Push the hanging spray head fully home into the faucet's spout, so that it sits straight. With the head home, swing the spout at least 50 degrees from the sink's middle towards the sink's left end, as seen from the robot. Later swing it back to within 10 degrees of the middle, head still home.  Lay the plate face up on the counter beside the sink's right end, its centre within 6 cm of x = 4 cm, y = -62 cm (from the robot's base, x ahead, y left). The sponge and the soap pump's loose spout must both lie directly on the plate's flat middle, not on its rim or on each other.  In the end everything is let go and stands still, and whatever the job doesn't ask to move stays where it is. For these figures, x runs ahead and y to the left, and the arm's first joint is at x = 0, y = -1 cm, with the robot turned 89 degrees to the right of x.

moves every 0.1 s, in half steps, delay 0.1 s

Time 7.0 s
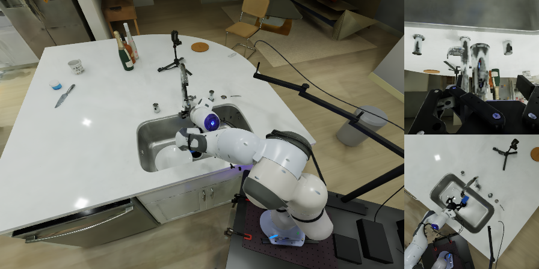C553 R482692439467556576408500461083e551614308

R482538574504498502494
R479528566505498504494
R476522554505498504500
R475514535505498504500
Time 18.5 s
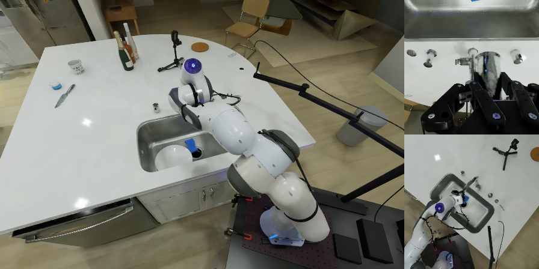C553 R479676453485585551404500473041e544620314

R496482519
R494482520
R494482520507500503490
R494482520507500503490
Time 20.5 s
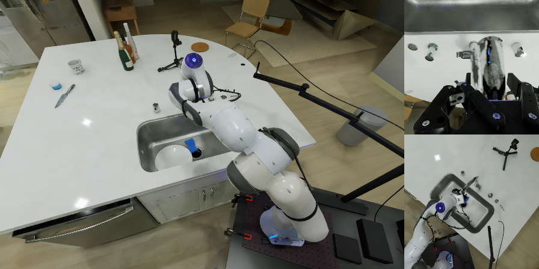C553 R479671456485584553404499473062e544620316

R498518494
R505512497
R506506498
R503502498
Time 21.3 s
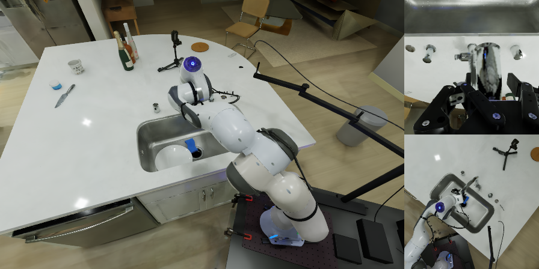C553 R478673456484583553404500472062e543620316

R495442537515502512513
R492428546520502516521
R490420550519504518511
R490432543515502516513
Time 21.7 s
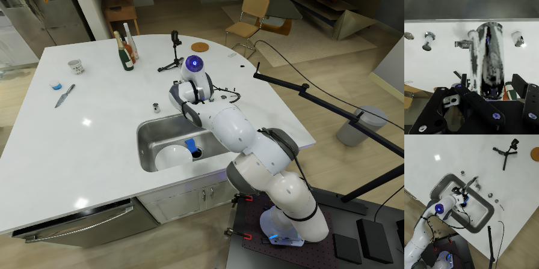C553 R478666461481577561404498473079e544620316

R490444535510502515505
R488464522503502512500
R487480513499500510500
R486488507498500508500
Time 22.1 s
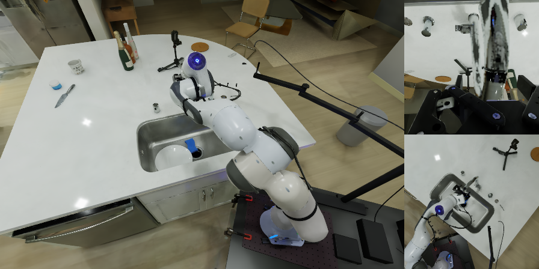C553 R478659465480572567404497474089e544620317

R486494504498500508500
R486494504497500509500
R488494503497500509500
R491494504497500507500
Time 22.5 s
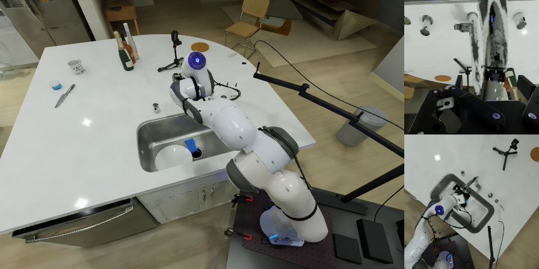C553 R478658466479571567404495474089e544620318

R494496502
R496498501
hold
hold
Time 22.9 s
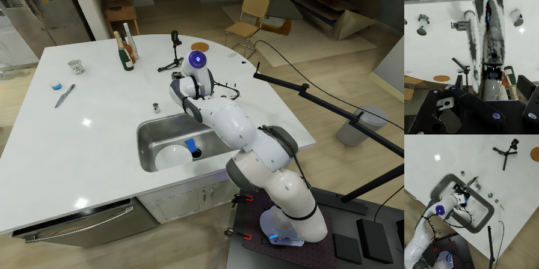C553 R476658467477571566404493474089e544620318

R501502497
R502502496
R502502496
R502502496
R502502496
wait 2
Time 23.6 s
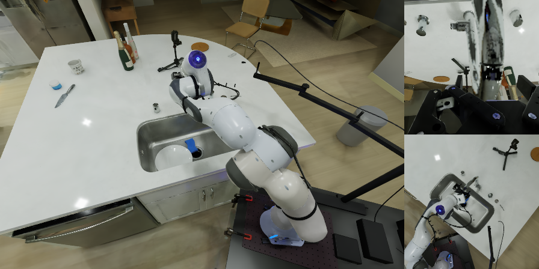C553 R476658466477571566404493474089e544620319

hold
hold
hold
R496498498501502502489
R492500498501504504489
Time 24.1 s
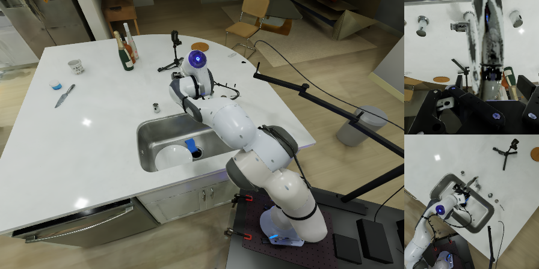C553 R476658466477572566404493474088e544620319

R476500496502510511470
R462500496504518517479
R442502500505526523476
R428504507509532528486
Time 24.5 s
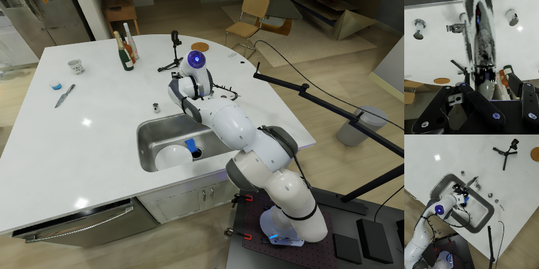C553 R474657465476571566403487478061e543621318

R417506519512536533495
R406506524515538533500
R399508535516540535500
R397508544519540536500
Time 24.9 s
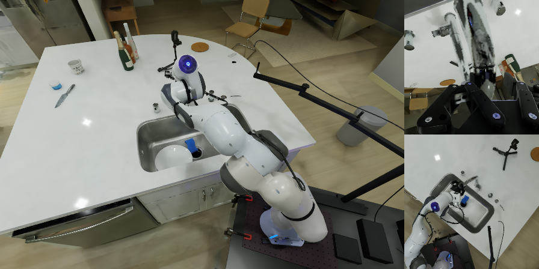C553 R465657465475568570404472494052e538626318

R397508555520538537500
R402508559520534535500
R419506555518526527500
R428506554517522522500
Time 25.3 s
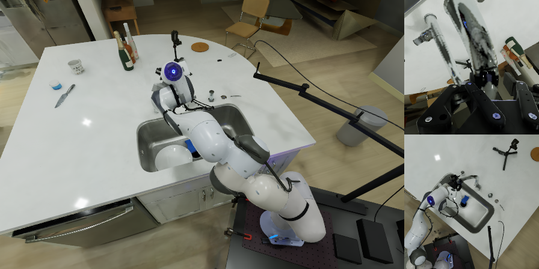C553 R453658469478561576411456509052e530636321

R436504549516518521500
R442502543515514519500
R448502537514512515500
R453502531512510511500
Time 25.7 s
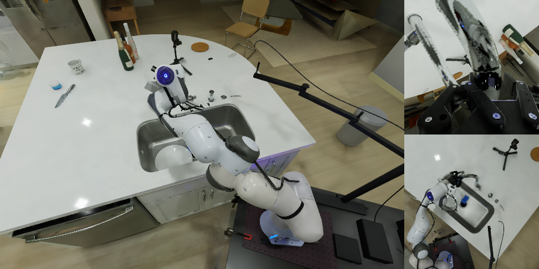C553 R447658474479556581417447515052e526645327

R460504526511506510500
R463504524510506508500
R465506523510506508500
R465506523510506508500
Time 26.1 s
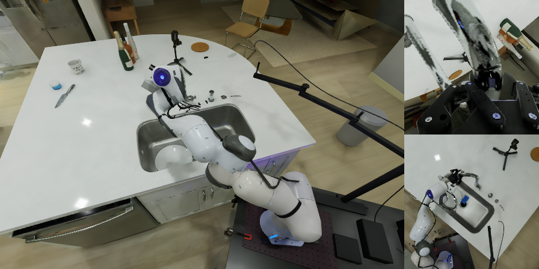C553 R444658477480553583420443517052e525649331

R467506522509504506500
R469508518508502505500
R473508513507502503500
R478508510508500502500
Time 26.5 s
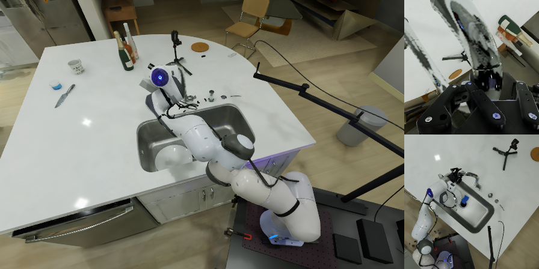C553 R442658479481552583422440519052e525651334

R478508507507500500500
R480508506507500500500
R480508506507500500500
R480508506506500501500
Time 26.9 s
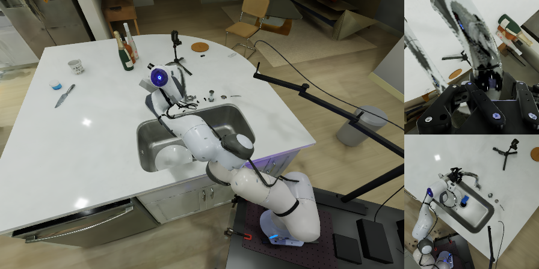C553 R442658480481551584422440519052e525653336

R483508504
R487506502
R492502498
R496498498
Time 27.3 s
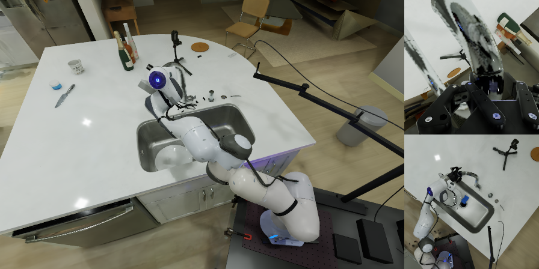C553 R440659481481549585422440518052e525655337

R498496497
R499496496
R499496496
R499496496
R499496496
R499496496
R499496496
R499496496
R499496496
R499496496500498500537
R499496496500498500537
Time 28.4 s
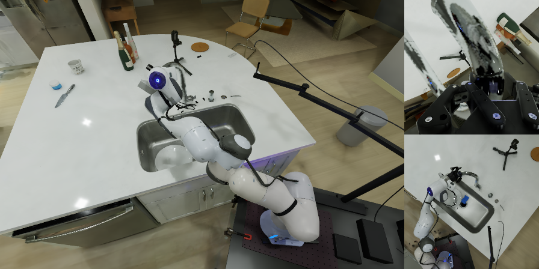C553 R440659481481549585422439517053e525655337

R502498496500500500535
R510506501497502499526
R517512508496502498516
R522514512496504498507
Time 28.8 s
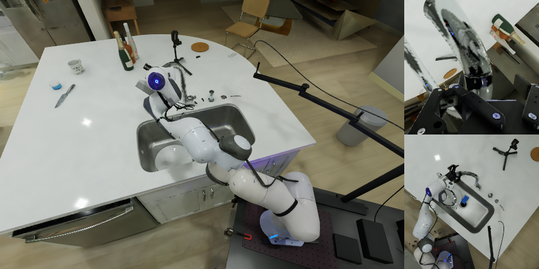C553 R437657479479547586423438515085e525655336

R517514511
R509510506
R504504502
hold
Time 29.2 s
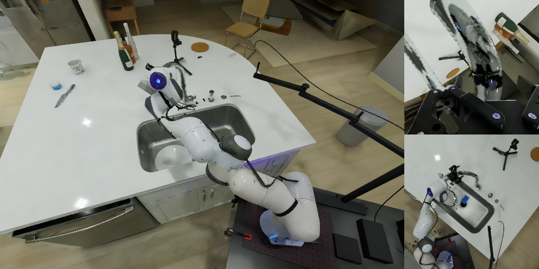C553 R440658480480548585423438517089e525655336

hold
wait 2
R503492486499496498500
R505484471497492499500
R512478442491486501500
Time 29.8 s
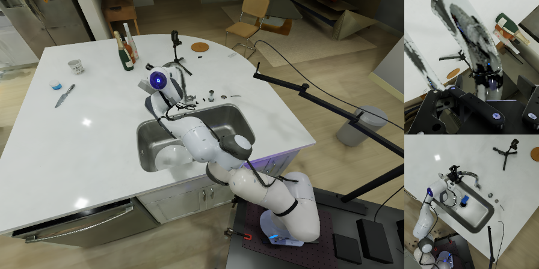C553 R440658480480549585423439517089e525653335

R517476417487480506500
R520480410484478508500
R526508404479476511500
R533532404476476511500
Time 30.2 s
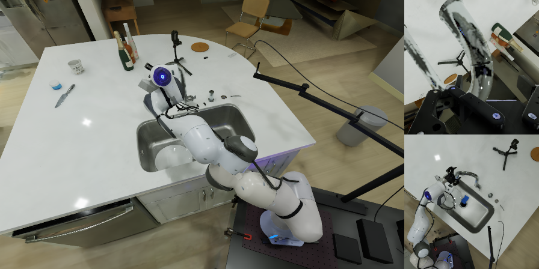C553 R440654471472553580422439514089e526644327

R538550405474476512500
R535542429482484509500
R538544430483484511500
R541546430482484512500
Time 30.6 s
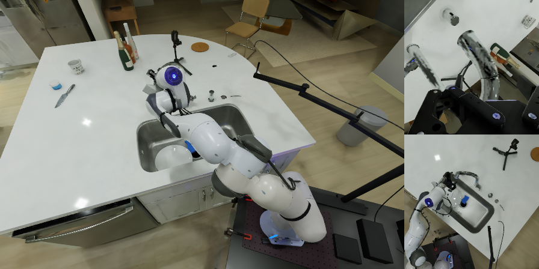C553 R442659459462561570423438512089e532632318

R544552425480482513500
R542540439482486512500
R545538437482486512500
R545540434481484515500
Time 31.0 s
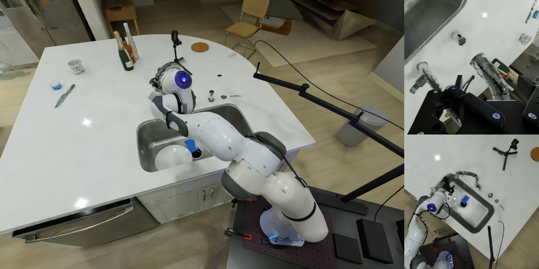C553 R444666448454566560423437511089e539623314

R549546429479484516500
R548538445483488514500
R552540444482488512500
R555544442480488513500
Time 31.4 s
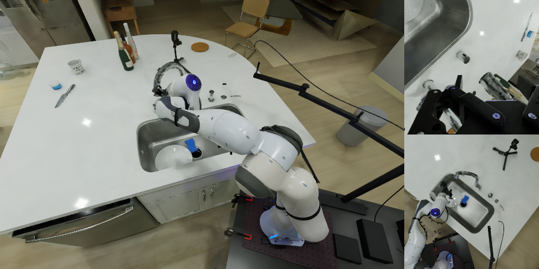C553 R446673437446570547425435510089e549616314

R559552440478486514500
R555542457483492511500
R565552474485492510500
R572564486487492509500
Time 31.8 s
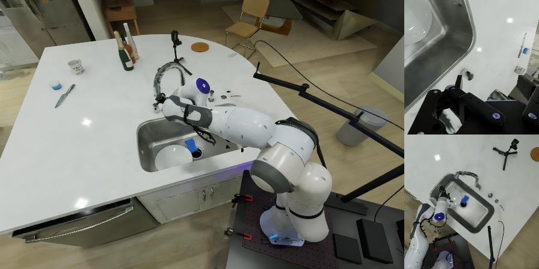C553 R449679427439571535427433509089e558611316

R579576493486492507500
R588586507489492505500
R590590517491494504500
R590592525492494503500
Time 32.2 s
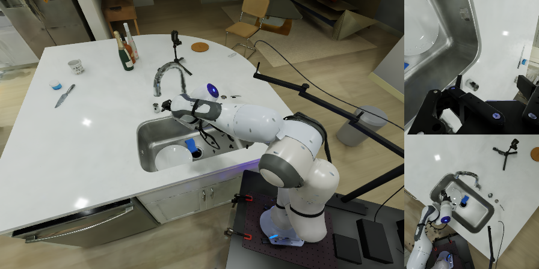C553 R455688423434571525428431506089e563609318

R580576527494498502500
R579578529493498500500
R580582531493498500500
R585594535493498500500
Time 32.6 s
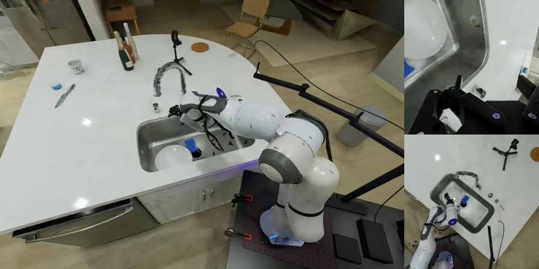C553 R462697422431570518429430502089e564609321

R580584538494502499500
R582592542494502499500
R582598542493502497500
R588608543493500497500
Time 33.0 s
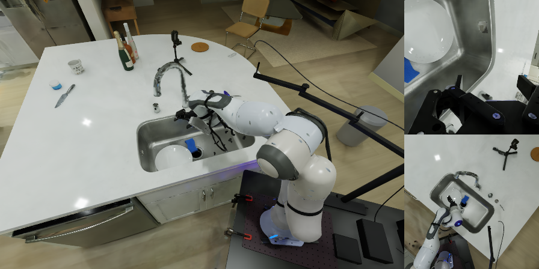C553 R469706422428569511431428499089e563610323

R579594544495504496500
R582596544495504496500
R583600543495502496500
R588608543495500496500
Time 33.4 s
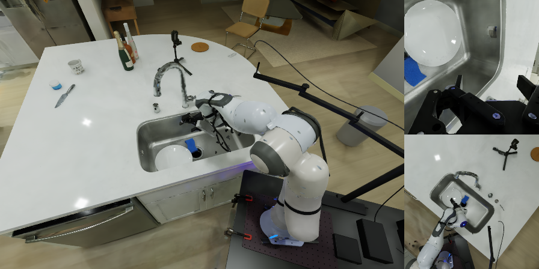C553 R475716423427568505432427495089e561612327

R583596543495504496500
R586600544494504494500
R586602544494502494500
R591608543494500494500
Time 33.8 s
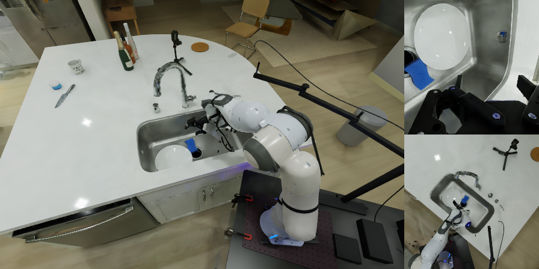C553 R481726424426568498433427492089e557615332

R581594547497504495500
R582596549497504495500
R582600549495502496500
R587608548494500494500
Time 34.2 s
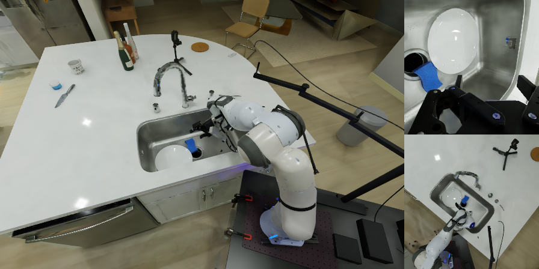C553 R488736424426567492434426489089e555620337

R579596548494504494500
R570606545495506496490
R560614540496504498490
R556622535494504499493
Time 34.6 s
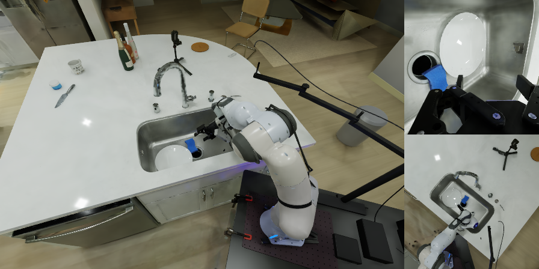C553 R493746425425565487436424487083e552626344

R548632533496506501484
R540636531495508503483
R530638528496508505485
R533614529496508501495
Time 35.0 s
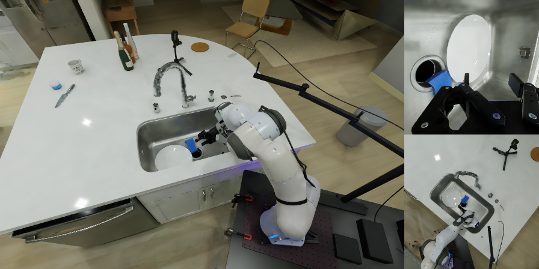C553 R493759424422561483441421486064e549634351

R533610529496508501485
R534600530496510501484
R536596529497510499486
R540592529496510498500
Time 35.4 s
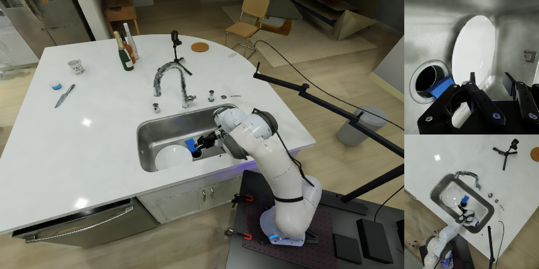C553 R490770423420556481446417485048e546643357

R543586529496512498500
R546576530495512496500
R547570529497512495494
R547566529496512493494
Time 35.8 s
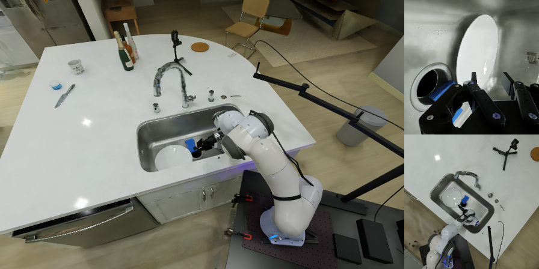C553 R489776423418554480448416485045e545648360

R549564528496512493495
R549564528496512493500
R551566526496512493500
R552564525496512493500
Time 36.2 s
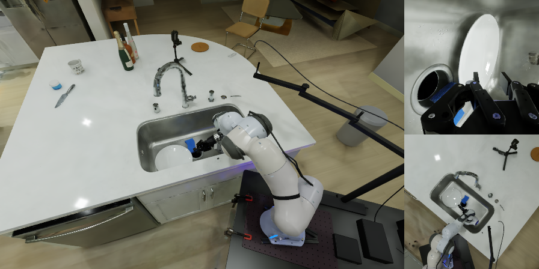C553 R488779423417552479450415485040e545651361

R554558527497512492500
R554552527497512492500
R554548527496512491500
R555546526496512491500
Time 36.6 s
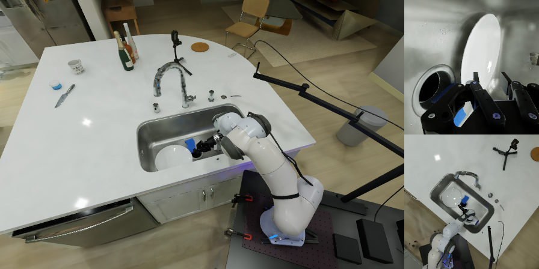C553 R487780423417551479451414485040e545653362

R555546526496512491500
R551542524496512491500
R538532518497508492500
R518516510498504494500
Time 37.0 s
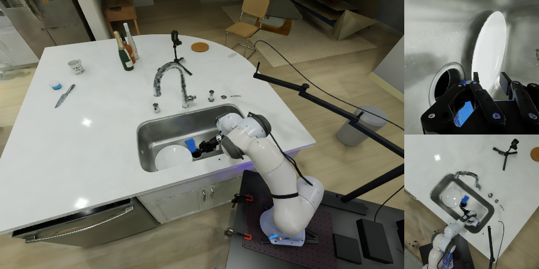C553 R493785425417553482448415488040e546655364

R501504504
R493496500
R492494498
R497498495
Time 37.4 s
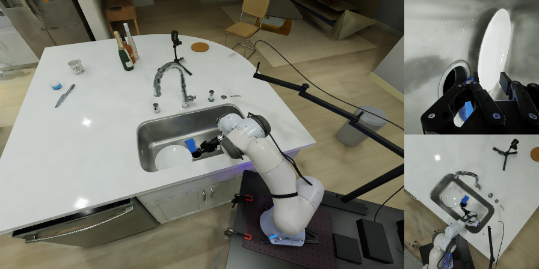C553 R494786427418554482447416489040e546657365

R501500497
R503500498
R504500499
R504498499
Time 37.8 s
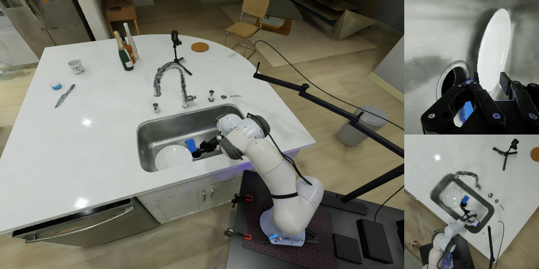C553 R494786426418554482447416489040e545657364

R503498498
R502498496
R502498496
R502498496
R501496497
R501496497
R501496497
R499496498
R495504496
R491512497
R477532494
R466552491
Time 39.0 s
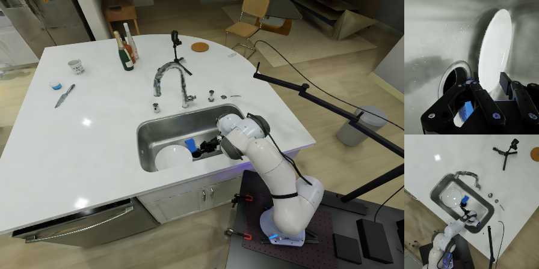C553 R494787426418555482446416489040e545657364

R457562492
R452568496
R450564500
R450560504
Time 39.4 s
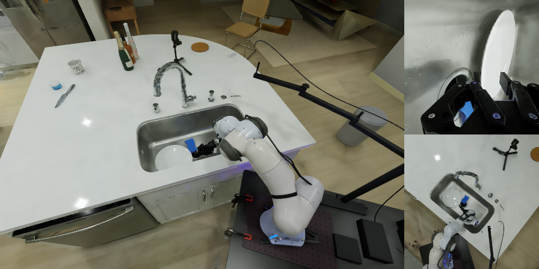C553 R489792423418555482446416490040e544660364

R451552506504500502493
R453546505504500502493
R456540505503500501489
R457536504503500501495
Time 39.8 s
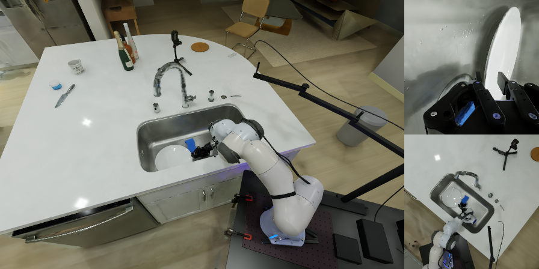C553 R483797422418555482446416490032e542664364

R464532507501500502493
R468530506
R478526510
R485524510
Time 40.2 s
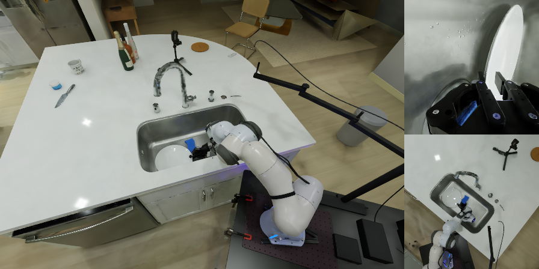C553 R479798421418555482446417489024e540666363

R489522509
R489522509
R491522508500502500476
R491522508500502500476
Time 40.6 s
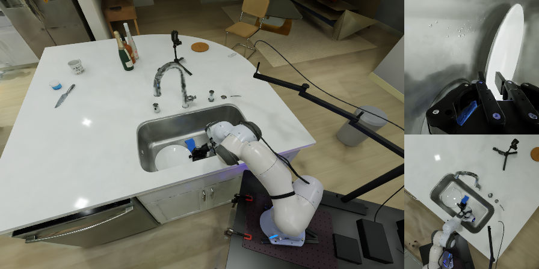C553 R478799421418555482446417489023e540666363

R493520507500502500479
R493514504499500503488
R494510502500500500493
R499510498500498500493
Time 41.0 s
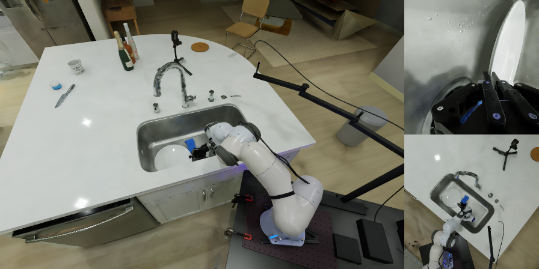C553 R477800423418555483446416489008e540668363

R502510496500498500493
R504510495
R506510494
R506508494
